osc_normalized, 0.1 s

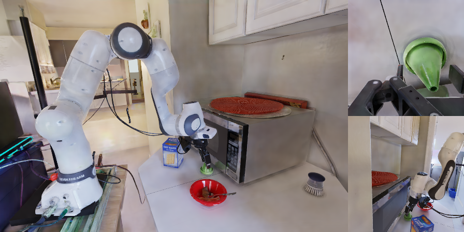R 559 145 46, 23 0 -97, -1 100 0, 67. Camera 287 -615 537, 14 95 -27, 99 -15 -4

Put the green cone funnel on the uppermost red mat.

[0.000, 0.000, 0.000, 0.000, 0.000, 0.000, -0.41]
